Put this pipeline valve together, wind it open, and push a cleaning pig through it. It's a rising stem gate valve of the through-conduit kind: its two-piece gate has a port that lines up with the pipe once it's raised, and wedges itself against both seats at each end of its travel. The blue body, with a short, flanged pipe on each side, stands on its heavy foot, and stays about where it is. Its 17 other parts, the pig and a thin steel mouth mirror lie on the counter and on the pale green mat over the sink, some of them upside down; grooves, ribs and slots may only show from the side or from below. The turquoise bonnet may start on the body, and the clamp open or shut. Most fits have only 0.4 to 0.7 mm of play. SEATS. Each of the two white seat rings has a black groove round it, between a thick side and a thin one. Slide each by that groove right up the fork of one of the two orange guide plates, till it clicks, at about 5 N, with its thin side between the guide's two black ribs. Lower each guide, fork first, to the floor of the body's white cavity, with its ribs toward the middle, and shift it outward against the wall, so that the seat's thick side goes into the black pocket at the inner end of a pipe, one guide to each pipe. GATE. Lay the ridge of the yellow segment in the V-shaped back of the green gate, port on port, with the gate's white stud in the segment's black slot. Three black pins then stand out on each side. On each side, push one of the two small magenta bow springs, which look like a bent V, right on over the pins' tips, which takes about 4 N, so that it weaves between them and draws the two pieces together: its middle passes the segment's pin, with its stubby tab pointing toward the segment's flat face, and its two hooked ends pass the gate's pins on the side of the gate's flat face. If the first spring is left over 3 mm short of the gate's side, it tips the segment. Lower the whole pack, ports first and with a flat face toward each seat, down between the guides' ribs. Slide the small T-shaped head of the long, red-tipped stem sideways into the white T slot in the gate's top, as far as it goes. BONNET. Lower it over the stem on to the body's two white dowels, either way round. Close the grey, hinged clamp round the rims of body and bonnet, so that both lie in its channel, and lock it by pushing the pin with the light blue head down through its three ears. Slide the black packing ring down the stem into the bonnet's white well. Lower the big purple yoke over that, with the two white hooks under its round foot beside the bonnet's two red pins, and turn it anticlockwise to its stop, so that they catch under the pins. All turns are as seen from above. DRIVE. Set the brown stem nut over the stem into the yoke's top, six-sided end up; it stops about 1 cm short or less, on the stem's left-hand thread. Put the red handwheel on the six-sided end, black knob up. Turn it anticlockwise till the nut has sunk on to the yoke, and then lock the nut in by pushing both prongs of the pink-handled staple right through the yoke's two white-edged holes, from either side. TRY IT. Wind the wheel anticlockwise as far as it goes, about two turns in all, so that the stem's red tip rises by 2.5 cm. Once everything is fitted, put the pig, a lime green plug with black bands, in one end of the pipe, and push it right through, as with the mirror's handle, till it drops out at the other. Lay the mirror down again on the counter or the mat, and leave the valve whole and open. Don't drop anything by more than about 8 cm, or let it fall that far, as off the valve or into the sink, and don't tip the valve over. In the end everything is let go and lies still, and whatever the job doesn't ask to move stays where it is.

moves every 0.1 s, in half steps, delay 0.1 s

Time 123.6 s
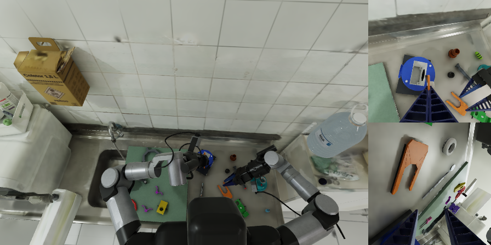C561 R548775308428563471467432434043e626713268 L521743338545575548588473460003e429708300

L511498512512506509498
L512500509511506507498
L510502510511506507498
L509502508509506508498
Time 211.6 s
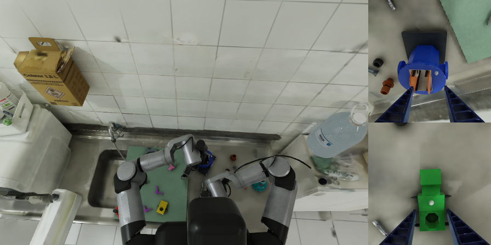C561 R540790299518597518569500427049e589698303 L517764340518597516417506556051e443706305

R497490499 L484508484494502506500
R499488498 L482506485494500506500
R499486498 L478508482494500506500
R496484498 L477508481492500507500
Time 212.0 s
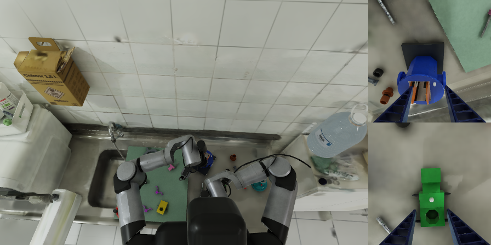C561 R540788299518597518569500427049e589697303 L514765337514598511418505557051e442706304

R496484498 L477508481492500507500
R496484498 L477508481493500508500
R498484497 L476508479493500508500e490484499
R498484497 L479508480494500506500e488480500
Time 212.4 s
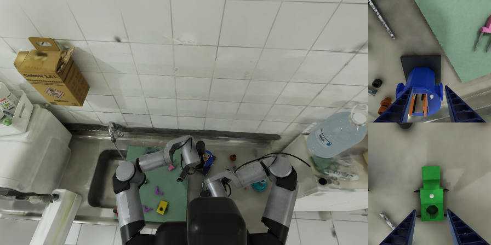C561 R539785299518597518569500427049e589695303 L509767332509600505418504556051e441705304

R501482502 L477504483494500506500
R506478506 L477504481494500506500
R508474509 L478504482494498506500
R507474508 L477506481494498506500
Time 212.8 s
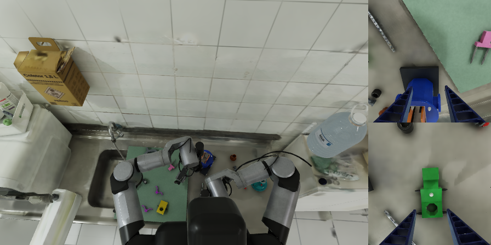C561 R540782299518597518569500427049e590692302 L505768328505600501417504556051e439703304

R505476509 L475508480492498507500e489484497
R507476508e515494494 L476506479492500507500e489480497
R508476509e515494494 L477504483494500506500
R510484513 L477504481494498506500
